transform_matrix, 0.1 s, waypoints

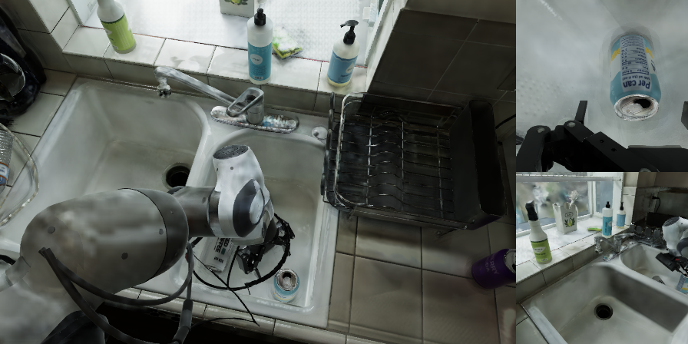R 390 -239 -43, -35 -36 -86, 80 -59 -8, 88. Camera 184 -258 828, 45 13 -88, 27 -96 0
matrix: 0.478 0.805 -0.353 0.390 0.723 -0.588 -0.363 -0.239 -0.500 -0.081 -0.862 -0.043; gripper: 0.088

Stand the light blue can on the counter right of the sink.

matrix: 0.514 0.792 -0.331 0.394 0.692 -0.610 -0.386 -0.258 -0.507 -0.030 -0.861 -0.056
